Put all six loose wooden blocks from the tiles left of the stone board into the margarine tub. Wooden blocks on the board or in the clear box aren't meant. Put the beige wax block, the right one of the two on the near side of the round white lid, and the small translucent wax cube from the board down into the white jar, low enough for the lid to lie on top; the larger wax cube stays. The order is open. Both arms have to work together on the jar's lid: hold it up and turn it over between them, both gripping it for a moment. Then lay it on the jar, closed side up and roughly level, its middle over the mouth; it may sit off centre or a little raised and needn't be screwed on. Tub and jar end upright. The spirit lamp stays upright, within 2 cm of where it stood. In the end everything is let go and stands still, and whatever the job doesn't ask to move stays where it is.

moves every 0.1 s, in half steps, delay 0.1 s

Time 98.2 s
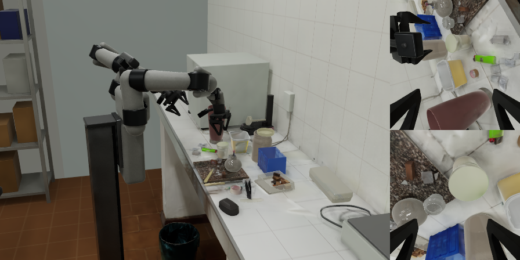C520 R532669700515599493542500591074e501588621 L485650732567559455446580526078e380582745

done
